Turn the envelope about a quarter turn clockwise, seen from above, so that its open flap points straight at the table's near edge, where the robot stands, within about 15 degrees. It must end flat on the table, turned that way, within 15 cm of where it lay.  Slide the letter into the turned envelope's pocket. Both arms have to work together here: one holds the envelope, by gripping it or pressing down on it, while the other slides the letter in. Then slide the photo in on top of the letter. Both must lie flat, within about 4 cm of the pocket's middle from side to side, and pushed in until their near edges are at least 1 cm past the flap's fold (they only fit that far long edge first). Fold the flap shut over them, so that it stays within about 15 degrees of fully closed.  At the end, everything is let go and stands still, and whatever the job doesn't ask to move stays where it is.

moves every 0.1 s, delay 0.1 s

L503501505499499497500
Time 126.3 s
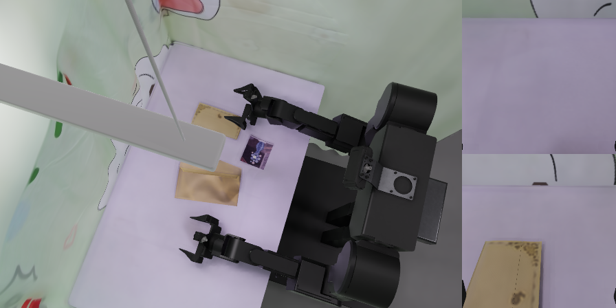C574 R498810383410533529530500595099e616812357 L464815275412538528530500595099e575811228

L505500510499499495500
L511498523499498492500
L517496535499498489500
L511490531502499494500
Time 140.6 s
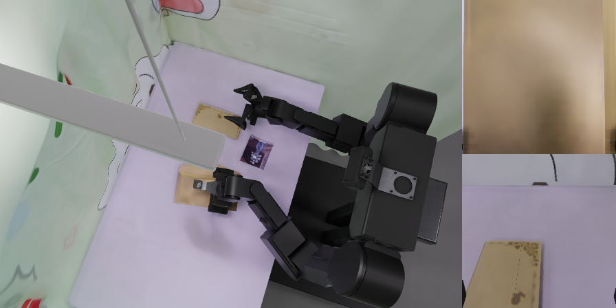C574 R498810383410533529530500595099e616812357 L485829310459591507513499599099e548809249

L499497500
hold
hold
hold
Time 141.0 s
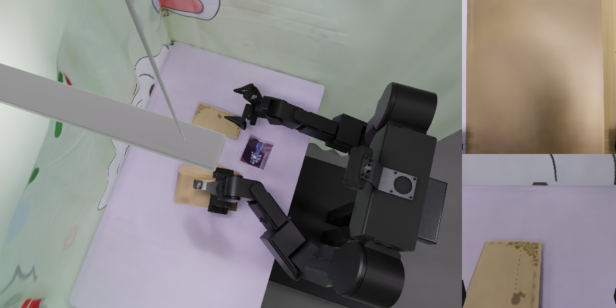C574 R498810383410533529530500595099e616812357 L484828309458590507513499599099e548809249

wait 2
L500500497
L499500494
L500500494
L501501498
L501500501
hold
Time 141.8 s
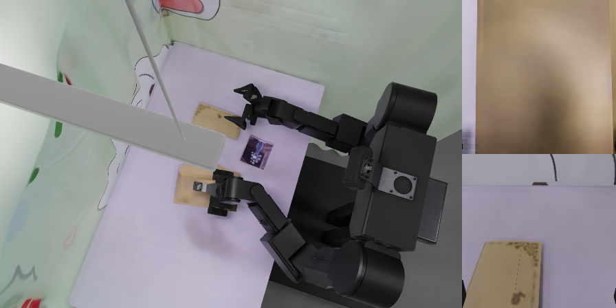C574 R498810383410533529530500595099e616812357 L484828308458590506513499599099e548809248

hold
L501503501
L500505500
L501507500
L501509499
L501509499
L501510499
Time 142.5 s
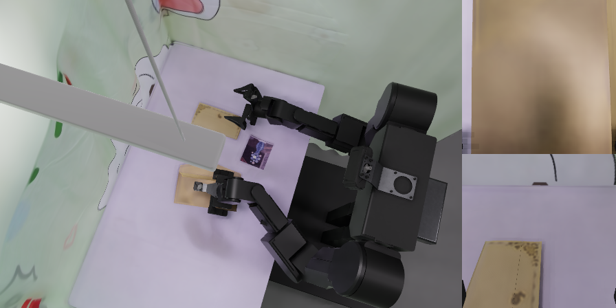C574 R498810383410533529530500595099e616812357 L484829308457590508514498599099e548809247

L500510499
L500509498
L501507499
L501506499
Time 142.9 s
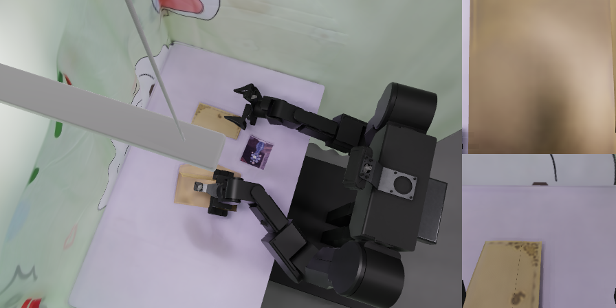C574 R498810383410533529530500595099e616812357 L484830308457590508514498599099e549809247

L501506499
L501506499
L501504500
L500502500
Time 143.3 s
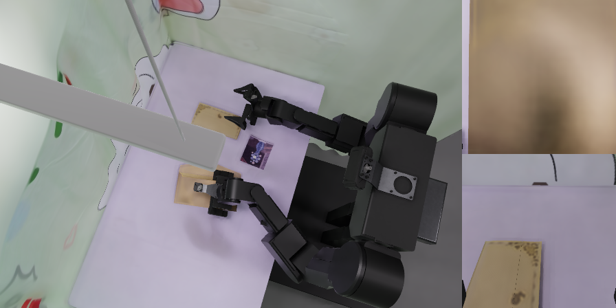C574 R498810383410533529530500595099e616812357 L484831308458590507513499599099e549809247

hold
hold
L500501500500500500487
L500501499500500500487
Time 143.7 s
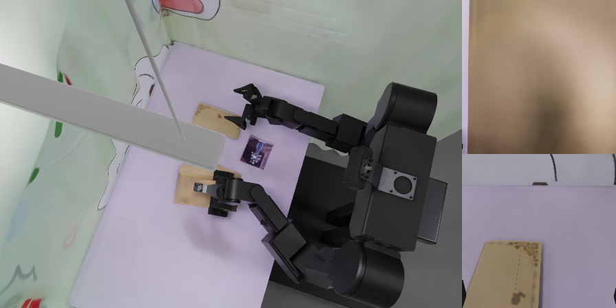C574 R498810383410533529530500595099e616812357 L484831308458590507513498599094e549809247

L501501500500500499492
L501501501500501499493
L500501501500501500493
hold
L501501501
L501501501
L501501502
L502501502
L501501501
hold
L501501502
L502501502
L501501502
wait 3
L501499501
L501496501
L499491501500502500490
L498487501500504500490
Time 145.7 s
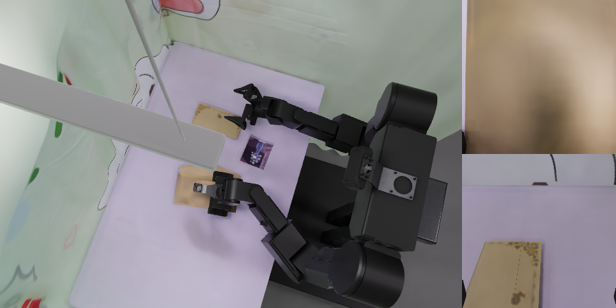C574 R498810383410533529530500595099e616812357 L485831308459591507514498599094e548809246

L493487499501510502490
L489490496501514502490
L484490492500516504490
L482489493500518504490
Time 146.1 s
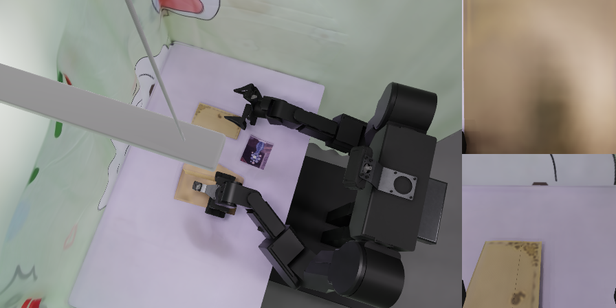C574 R498810383410533529530500595099e616812357 L484831308464592516532496595094e545807240

L481491491499518504490
L481491492500518504490
L482491493500518503490
L481492492499517503490e472480474
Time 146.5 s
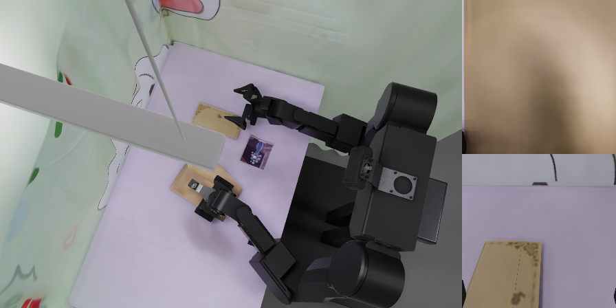C574 R498810383410533529530500595099e616812357 L480830306469591527558495581094e537803230

L480493491499517503490e470477474
L480495490497519504490
L484497493498519503490
L485498493498518502490
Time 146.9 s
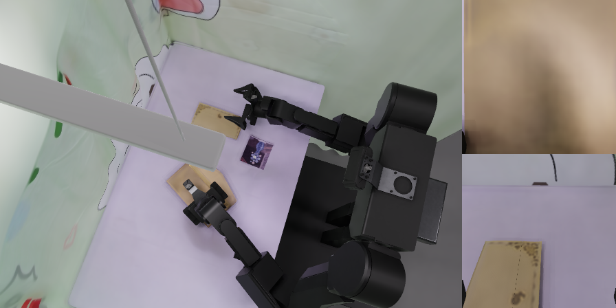C574 R498810383410533529530500595099e616812357 L474829304476590535577496563094e528795221

L484498492498518502490
L483498492498518502490
L483499491498517501490
L483499491498518501490e473472493
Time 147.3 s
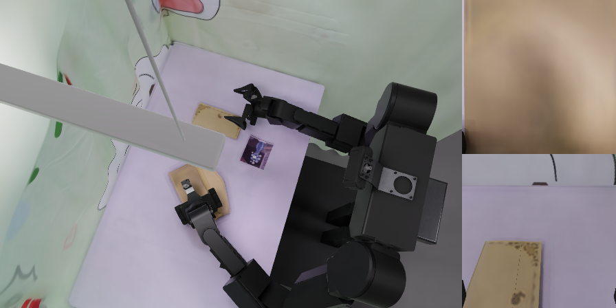C574 R498810383410533529530500595099e616812357 L471829302486590542592496539094e520788217

L482499491497518502490e473472496
L481499489497517502490
L483500492498517501490
L484502491497517501490
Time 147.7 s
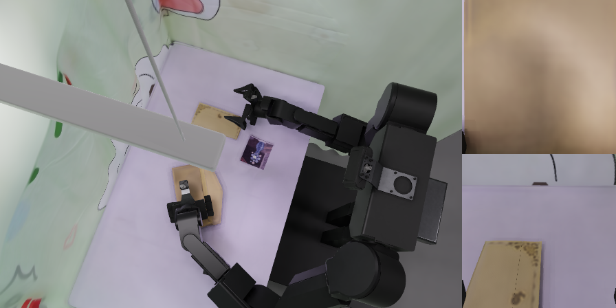C574 R498810383410533529530500595099e616812357 L466828301497590544599497512094e511779217

L483501490497517501490
L482500490498517502490
R499502497499500498500 L481500490497517502490
R499504493498501495500 L483500492497517501490
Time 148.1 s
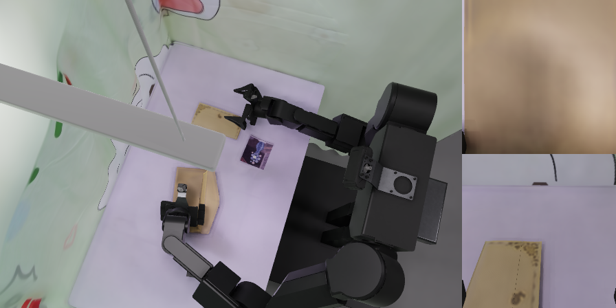C574 R498811383410534528530500595099e615812356 L461829296508590543599498485094e503770221

R496506485497501491482 L485501497498514501490
R492505476495501488482 L490502502499511500490
R489501472495501488475 L495505501498506500490
R489498475495501490485 L497505501
